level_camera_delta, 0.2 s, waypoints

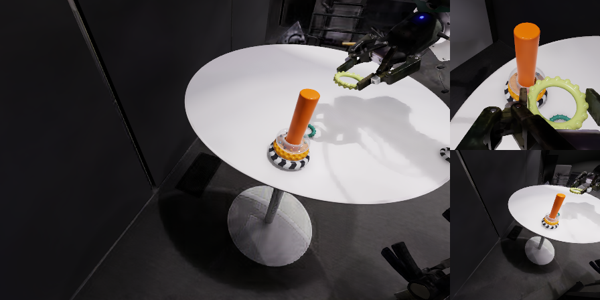R 280 239 449, -80 56 -23, -27 0 96, 65. Camera 431, 0 73 69, 100 0 0

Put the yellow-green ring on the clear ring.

R460460470501504498460
